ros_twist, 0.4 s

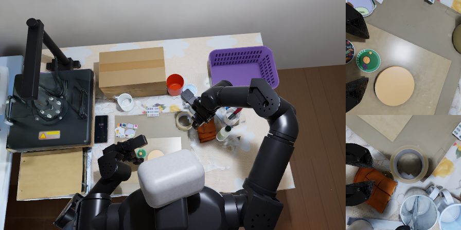R 382 -163 105, 0 0 -100, 59 -81 0, 24. L 279 150 42, 11 -33 -94, -95 -31 0, 75. Camera 77 -13 1296, 29 -2 -96, -9 -100 -1

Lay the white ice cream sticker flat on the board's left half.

right_twist: {linear: {x: 0.000, y: 0.000, z: 0.000}, angular: {x: 0.00, y: 0.00, z: 0.00}}
right_gripper: {position: 0.023}
left_twist: {linear: {x: 0.043, y: 0.019, z: -0.017}, angular: {x: 0.03, y: 0.01, z: -0.19}}
left_gripper: {position: 0.075}
